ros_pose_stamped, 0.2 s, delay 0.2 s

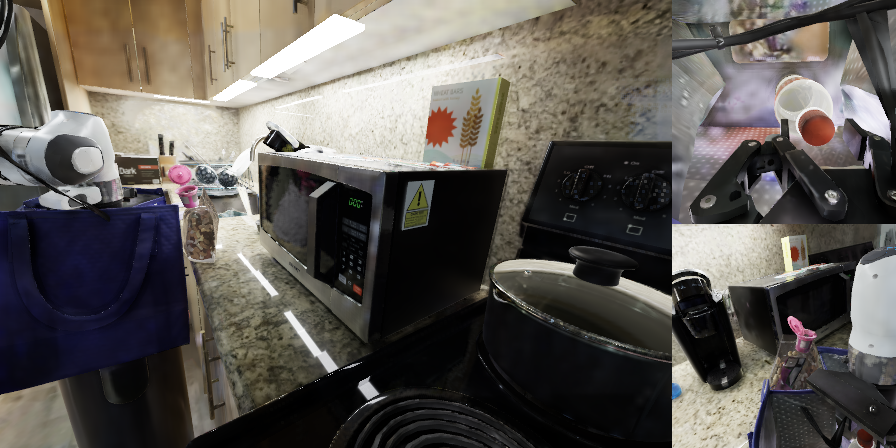R 394 319 7, 5 6 -100, 96 -29 3, 55. Camera 311 -464 316, 71 65 -28, 69 -73 5
pose: {position: {x: 0.3940, y: 0.3187, z: 0.0072}, orientation: {x: -0.802, y: -0.597, z: -0.037, w: 0.008}}
gripper: {position: 0.0550}

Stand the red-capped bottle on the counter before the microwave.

pose: {position: {x: 0.3953, y: 0.3245, z: 0.0111}, orientation: {x: -0.801, y: -0.597, z: -0.034, w: 0.010}}
gripper: {position: 0.0099}
